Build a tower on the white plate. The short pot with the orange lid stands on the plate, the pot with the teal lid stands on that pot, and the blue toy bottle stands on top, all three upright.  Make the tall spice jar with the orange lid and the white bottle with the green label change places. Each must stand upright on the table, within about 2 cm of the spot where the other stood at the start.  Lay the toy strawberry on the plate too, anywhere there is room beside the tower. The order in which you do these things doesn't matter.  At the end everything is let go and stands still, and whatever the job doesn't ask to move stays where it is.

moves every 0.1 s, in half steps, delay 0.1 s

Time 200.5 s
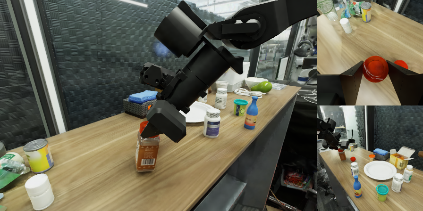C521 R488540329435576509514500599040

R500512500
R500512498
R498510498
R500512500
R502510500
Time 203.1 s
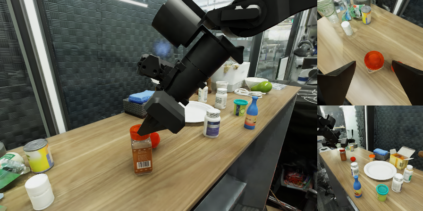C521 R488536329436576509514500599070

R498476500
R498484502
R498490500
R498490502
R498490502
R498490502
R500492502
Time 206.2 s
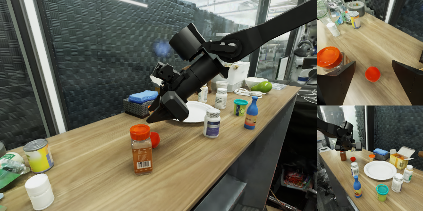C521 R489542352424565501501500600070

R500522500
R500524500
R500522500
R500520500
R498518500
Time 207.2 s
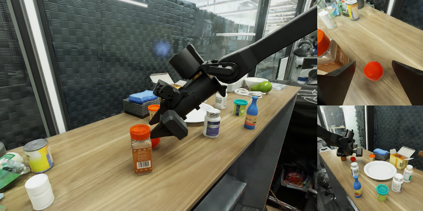C521 R489553352424565501501500600070

R500514500
R498510500
R500512500
R502512502
R500508502
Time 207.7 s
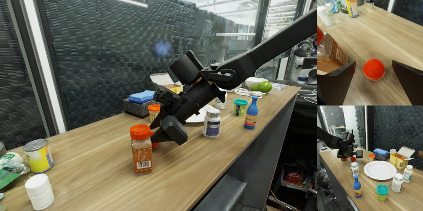C521 R489556352424565501501500600070

R500508500
R500506500
R500508500
R500506500
R500510500
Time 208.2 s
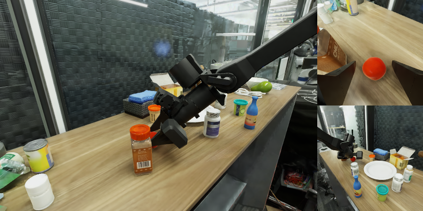C521 R489558352424565501501500600070

R500508500
R500508500
R500508500
R500510500
R500508500
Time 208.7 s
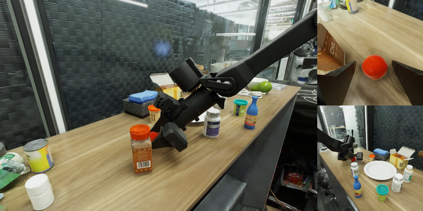C521 R489560351424565501501500600070

hold
hold
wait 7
R498504500500500500494
R496506500500500500494
R498504502500500500489
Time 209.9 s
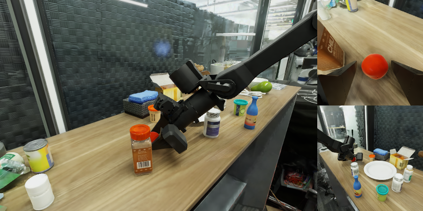C521 R489561352424565501501500600064

R500502500500500500489
R500498502500500502489
R500498502500500500489
R500500502500500500494
R500498500500500500489
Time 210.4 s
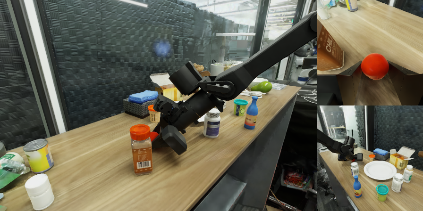C521 R488562351424565500501500600043

R500486500500502500489
R502474500500500500494
R502480500500500500489
R504480500500500502494
R506478500500500500494
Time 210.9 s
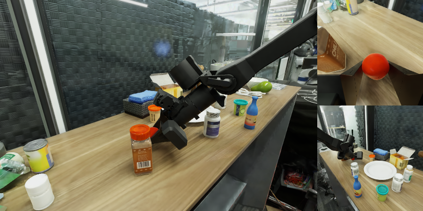C521 R489558351424565501501500600039

R506484500500500500494
R508482498500500500505
R512478500
R510484502
R512484500
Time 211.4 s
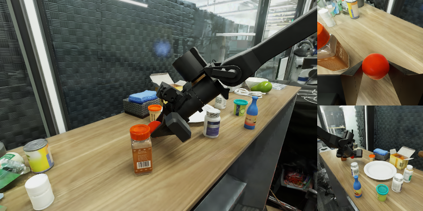C521 R491553352424565501501501600039

R518484498
R512488498
R504496502
hold
hold
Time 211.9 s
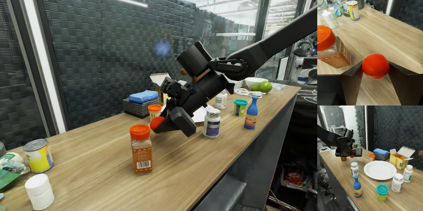C521 R493551352424565501501501600039

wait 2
R505502538500512500500
R528506629500542498500
R566510731500576498500
R606510784500596500500
R625510758500590502500
R599502670500562502500
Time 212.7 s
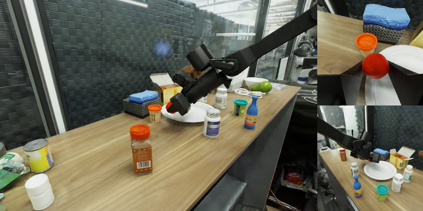C521 R512553404438565544558500582039

R545502569500526502500
R506500512
R498502496
hold
hold
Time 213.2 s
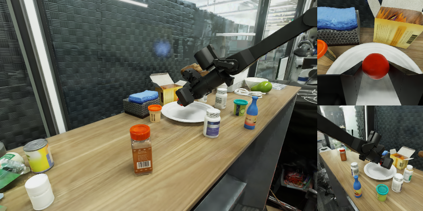C521 R518553412443565551566500575039

hold
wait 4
R496504504
R492508506
R490510508
R492510508
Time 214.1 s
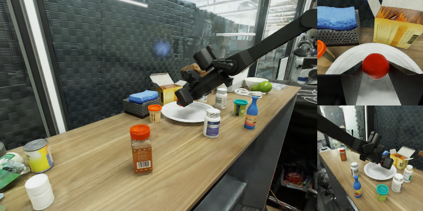C521 R517554412443565551566500575039

R494508506
R496508504
R496508502
R498510502
R498508502
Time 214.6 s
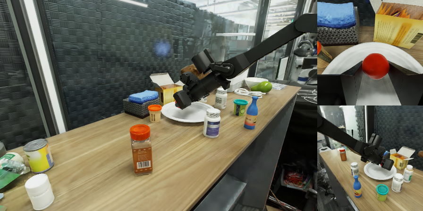C521 R516557413443565551566500575039

R498510502
R498508502
R498506502
R498510502
R498510502
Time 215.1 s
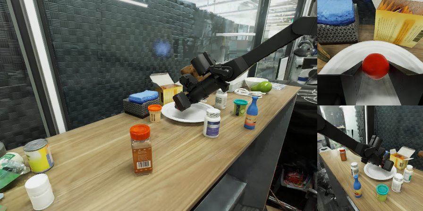C521 R515559414443565551566500575039

R500510500
R500508500
R498508500
R500506502
hold
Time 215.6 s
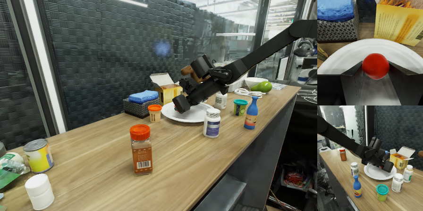C521 R515561414443565551566500575039

hold
hold
R498498500500500500534
R500492502500500500534
R500492502500500500522
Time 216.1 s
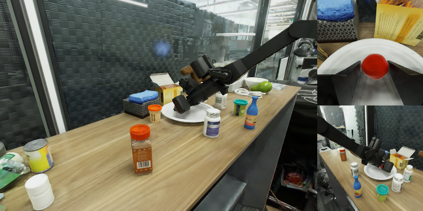C521 R515561414443565551566500575061

hold
R498486500
R500474500
R502470500
R502470500
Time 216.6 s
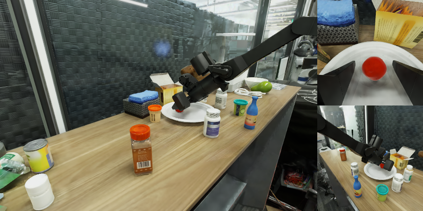C521 R515557414443565551566500575072

R502472500
R500468502
R500470502
R502472500
R502468500
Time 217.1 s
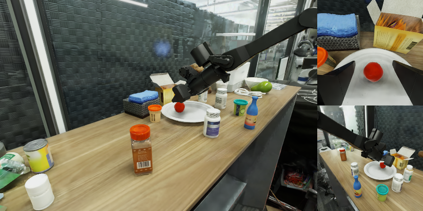C521 R515550414443565551566500575072

R502470500
R500480500
R500492502
hold
hold
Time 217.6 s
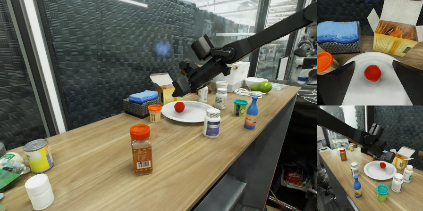C521 R515546414443565551566500575072

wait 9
R466500477500494500500
R393496426500478500500
R340494373500464500500
R366498379500468500500
R437498441500486500500
R488500492
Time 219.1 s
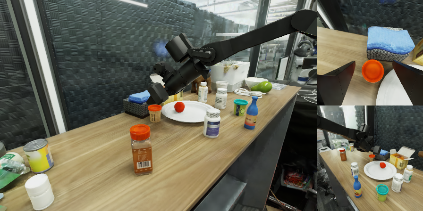C521 R490545393434565538550501586072

R504500506
hold
hold
hold
hold
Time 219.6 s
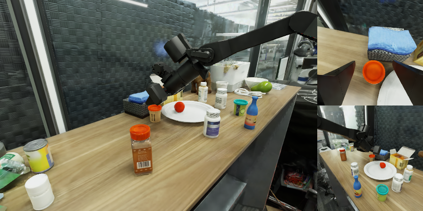C521 R489545394435565538551500586072

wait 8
R498508498
R502516502
R502514502
R500510500
R500510502
R500510500
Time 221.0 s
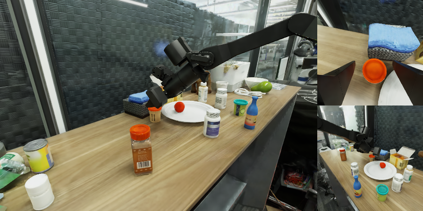C521 R490548394434565538551500586072

R500512500
R500510500
R502510502
R502508500
R500508502
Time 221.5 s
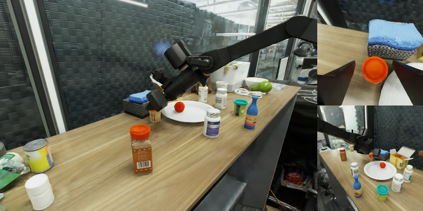C521 R490550393434565538551500586072

R500508502
R500508502
R500510500
R500510500
R500508500
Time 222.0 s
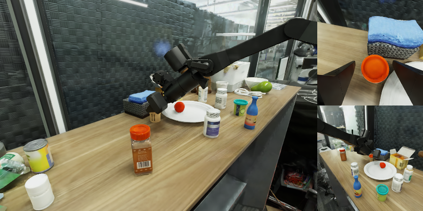C521 R490552394434565538551500586072

R500506500
hold
hold
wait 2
R500502502500500500494
R500504502500500500494
